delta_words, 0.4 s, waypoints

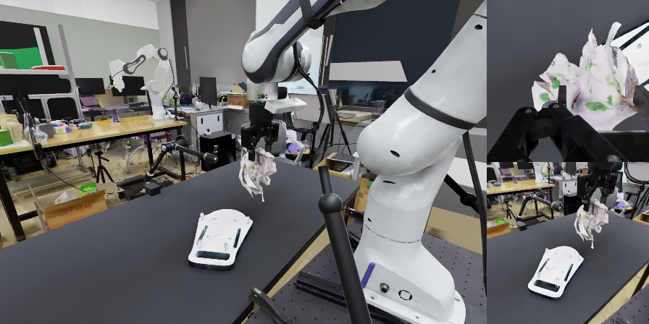R 52 229 697, 0 100 0, -73 0 -68, 65. Camera 485, 0 33 94, 100 0 0

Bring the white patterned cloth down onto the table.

R right 77 down 8 away 91 tipaway 0 close 55
